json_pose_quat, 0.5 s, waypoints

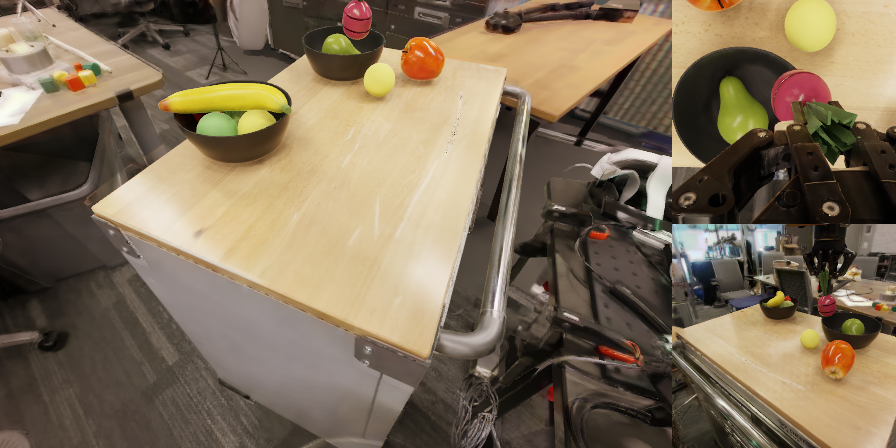R 637 -170 169, -1 -3 -100, -3 100 -3, 22. Camera 407 443 300, 27 -62 -73, -91 -40 0
{"arm": {"position": [0.637, -0.170, 0.169], "rotation": [0.005, 0.015, -1.000, 0.015], "gripper": 0.022}}

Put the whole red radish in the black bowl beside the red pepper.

{"arm": {"position": [0.648, -0.207, 0.125], "rotation": [0.005, 0.015, -1.000, 0.001], "gripper": 0.000}}
